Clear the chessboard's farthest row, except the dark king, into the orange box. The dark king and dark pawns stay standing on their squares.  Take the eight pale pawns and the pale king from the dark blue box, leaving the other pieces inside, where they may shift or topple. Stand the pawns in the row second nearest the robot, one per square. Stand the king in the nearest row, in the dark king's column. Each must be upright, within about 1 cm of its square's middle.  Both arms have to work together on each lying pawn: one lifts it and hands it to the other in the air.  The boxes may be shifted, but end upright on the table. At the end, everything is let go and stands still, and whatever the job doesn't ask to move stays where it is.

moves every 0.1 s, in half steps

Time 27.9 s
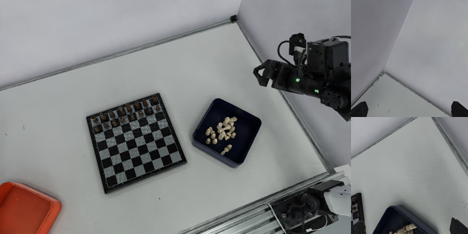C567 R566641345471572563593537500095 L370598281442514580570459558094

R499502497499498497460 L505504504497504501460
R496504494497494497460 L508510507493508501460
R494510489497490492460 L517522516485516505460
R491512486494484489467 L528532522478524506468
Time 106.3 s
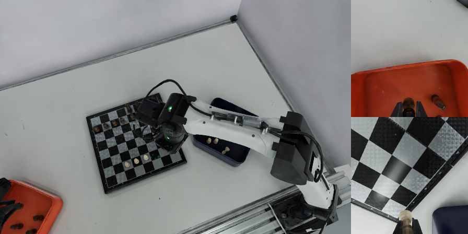C567 R497680302499600500559501580010 L384673258525583550587503450014

R487526490 L508540497507508494490
R487526490 L510544497505506493490
R489522489 L510540496503506493490
R488516491 L510528497505506493490
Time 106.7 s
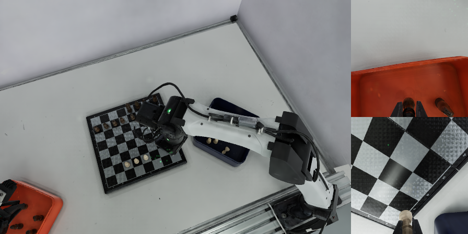C567 R497683302499600500559501580010 L383678258526583550586504449014

R488514491 L512522498505506493490
R488514491 L512522496505504493490
R489516489 L514524493503504493490
R491516490 L514526493501504492490
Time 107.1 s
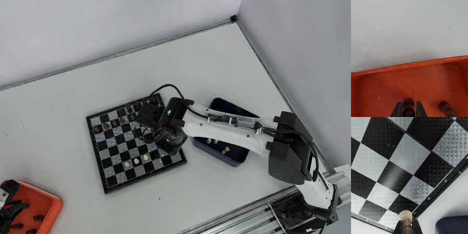C567 R497685302499600500559501580010 L383681258525582551586505449014

R491516490 L514526493501504492490
R491512490 L514522493501504492490
R491510490 L516516491501504492490
R491506490 L514510491501504492490
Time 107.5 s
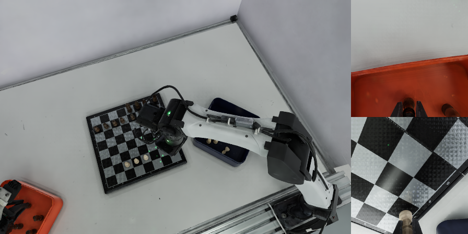C567 R497686302499600500559501580010 L383683258525582551586505449014

R491506490 L514508491501504492490
R492504488 L517508490501504492490
R492504488 L517508490501504492490
R493504491 L514506491501504492490
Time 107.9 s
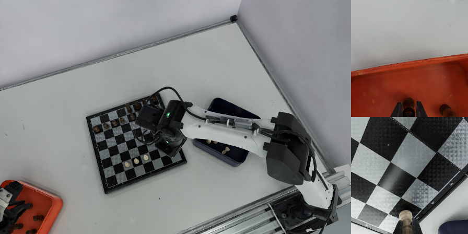C567 R496687301499600500559501581010 L384684258527582551586504449014

R494502493 L509502495500504494490
L505500498
R497496503 L505500498
R499496504 L503498499
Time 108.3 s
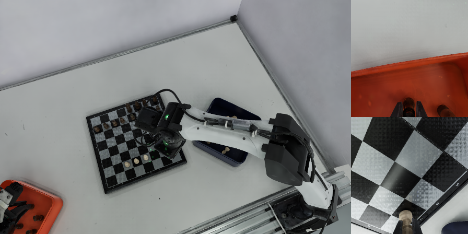C567 R496687300499600500559501581010 L385684257529581551585503447014

R499496504
R499496504
R499496504
R499496504
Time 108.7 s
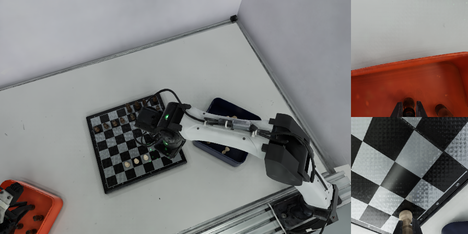C567 R496687300499600500559501581010 L385684257530581551585502447014

R499496504
R499496504
R499496504 L497498503
R499496504
R499496504 L497498503
R499496502 L497498503
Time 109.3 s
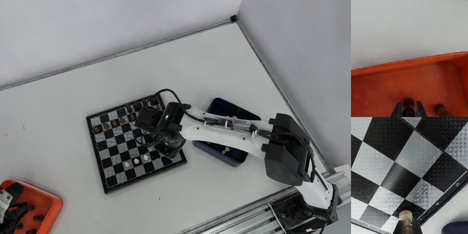C567 R496687300499600500559501581010 L385684257530581550585501447014

R499496504 L497498503
R499496502 L497498503
R499496502
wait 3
R500498500500498500519 L499500502501500503519
R500498500500498500519 L499500502501500503519
R500498500500498500516 L499500502501500503517
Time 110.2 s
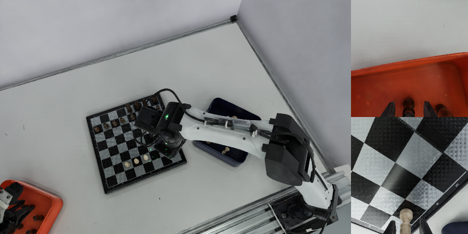C567 R496687300499600500559501581027 L385684257530581550585502447031

hold
hold
hold
R500496500 L499496497
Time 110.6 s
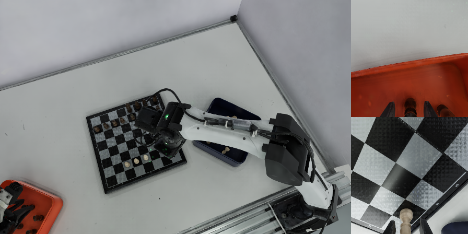C567 R496687301499600500559501581027 L385684258529581551585502447032

R500494500 L498490495
R500488500 L497476492
R503486499 L497462490
R505480498 L499444491
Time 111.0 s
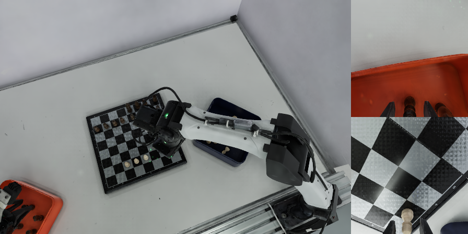C567 R494685301497600501558501581027 L385681257529581551585503447032

R508474497 L501434492500498500500
R509466495 L519440506499494497500
R510458496 L538452517498488495500
R513456494 L557468536498484495500
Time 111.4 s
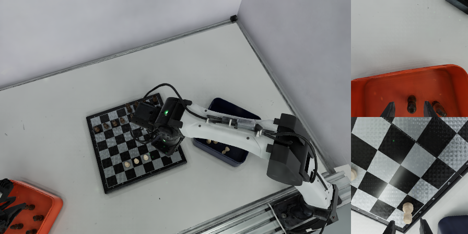C567 R494681301497600501558501581027 L387672260527580554586505449032

R517458496 L567478548498478495500
R517464494 L548486543500478496500
R519466495 L541494549501472496500
R521466496500498500500 L540502550501470498500
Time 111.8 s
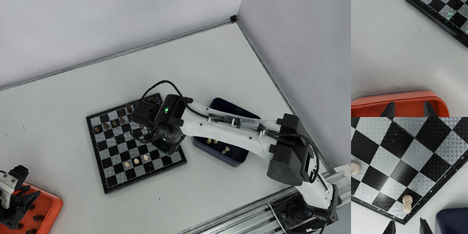C567 R495678301499600500558501581027 L397669267526579556588504454032

R522462498499496502500 L550504559503468499500
R526460500501494503500 L557506562503468499500
R534462501501494503500 L552508564503466497500
R540470501500494500500 L547512566503464499500
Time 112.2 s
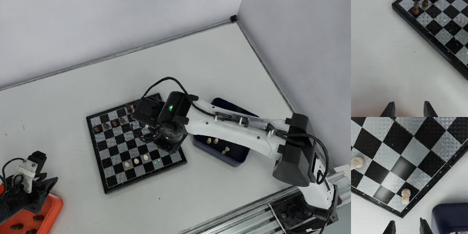C567 R497674301497600501556501583027 L408669276522578559592504461032

R535480499 L527510552503468499500
R534484501500494500500 L526500558506468500500
R539486500500492500500 L528488569510468502500
R545486501499490502500 L542484584512468503500
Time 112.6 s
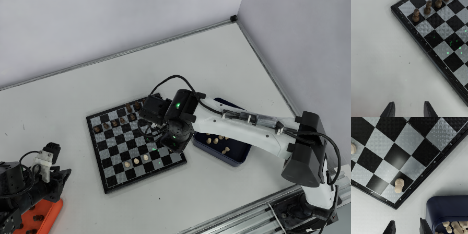C567 R502673301499600500553500585027 L415671282516578560596503471032

R531482504500492504500 L533484569511474500500
R530482506501492507494 L531486568513472501494
R531488504501490507494 L531486568513470501494
R542494502502490505500 L544486580512468503500
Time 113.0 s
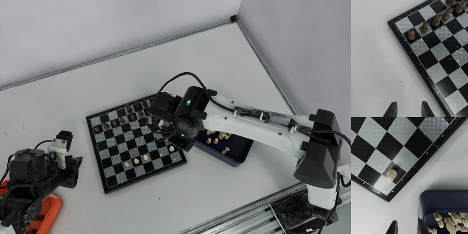C567 R507672302498600501550500587022 L423671290511577562598503479026

R531492504501492507500 L538484567513476501500
R530490506501490507500 L534482567513474501500
R532492506501488509500 L531484568513470501500
R543498504501488507500 L542484579512468503500
